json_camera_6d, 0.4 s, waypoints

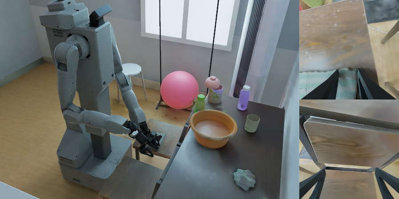R 30 328 1659, 71 71 3, -36 40 -84, 89. L 65 381 2125, 58 74 34, -45 64 -62, 34. Base. Camera 1530, 0 -83 -56
{"right": {"position": [0.030, 0.328, 1.659], "rotation": [0.609, -0.585, -0.535, -0.361, 0.397, -0.844], "gripper": 0.089}, "left": {"position": [0.065, 0.381, 2.125], "rotation": [0.681, -0.203, -0.703, -0.451, 0.640, -0.622], "gripper": 0.034}, "base": [0.000, 0.000, 0.000]}

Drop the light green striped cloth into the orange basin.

{"right": {"position": [0.030, 0.328, 1.659], "rotation": [0.608, -0.586, -0.535, -0.361, 0.397, -0.844], "gripper": 0.089}, "left": {"position": [0.065, 0.383, 2.123], "rotation": [0.678, -0.201, -0.707, -0.457, 0.638, -0.620], "gripper": 0.017}, "base": [0.000, 0.000, 0.000]}
